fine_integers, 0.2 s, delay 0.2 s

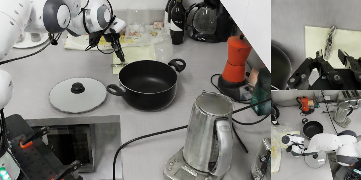R 738 333 47, 27 -19 -94, 53 84 -2, 45. Camera -119 -788 911, 51 62 -60, 77 -64 0
73778,33311,4685,7795,27049,-1591,4544

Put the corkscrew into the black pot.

74253,33358,2686,7778,26926,-1403,4517
